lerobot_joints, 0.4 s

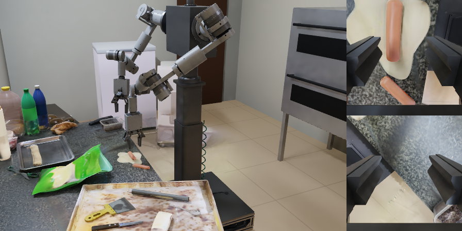R joints 119 -79 -111 -102 30 111 0, 410 -213 219, 8 10 -99, 77 -64 0, 53. L joints 32 99 11 -60 -63 57 -9, 401 16 80, -2 -8 -100, -100 -8 2, 50. Torso joints 224. Base. Camera 863 1676 890, -37 -86 -34, -92 39 0
{"right_j1.pos": 119.4, "right_j2.pos": -79.3, "right_j3.pos": -111.1, "right_j4.pos": -102.2, "right_j5.pos": 30.4, "right_j6.pos": 111.0, "right_j7.pos": -0.5, "right_grip.pos": 72, "left_j1.pos": 32.5, "left_j2.pos": 98.7, "left_j3.pos": 11.0, "left_j4.pos": -60.3, "left_j5.pos": -63.4, "left_j6.pos": 57.3, "left_j7.pos": -9.3, "left_grip.pos": 68, "t1.pos": 223.5, "forward.pos": 0.0, "left.pos": 0.0, "turn_left.pos": 0.0}

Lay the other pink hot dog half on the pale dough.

{"right_j1.pos": 119.4, "right_j2.pos": -79.3, "right_j3.pos": -111.1, "right_j4.pos": -102.2, "right_j5.pos": 30.4, "right_j6.pos": 111.0, "right_j7.pos": -0.5, "right_grip.pos": 74, "left_j1.pos": 45.4, "left_j2.pos": 94.2, "left_j3.pos": -5.9, "left_j4.pos": -69.2, "left_j5.pos": -44.5, "left_j6.pos": 68.0, "left_j7.pos": -26.2, "left_grip.pos": 70, "t1.pos": 223.5, "forward.pos": 0.0, "left.pos": 0.0, "turn_left.pos": 0.0}
